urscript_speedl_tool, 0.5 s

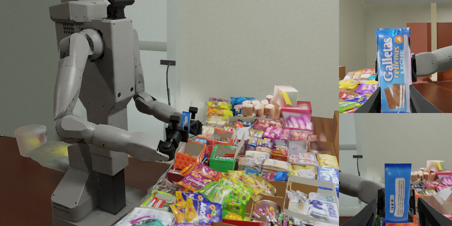R 62 620 1542, 34 -26 90, 94 0 -35, 50. L 84 653 1601, -31 -42 -85, -94 0 35, 33. Base. Camera 933, 0 34 94, 100 0 0

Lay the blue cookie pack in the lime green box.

speedl(in_tool([-0.018, 0.007, 0.076, -0.02, 0.02, 0.03]), a=5) # right
rq_move(112) # right
speedl(in_tool([0.000, 0.000, 0.000, 0.00, 0.00, 0.00]), a=5) # left
rq_move(174) # left
set_base([0.000, 0.000, 0.000])
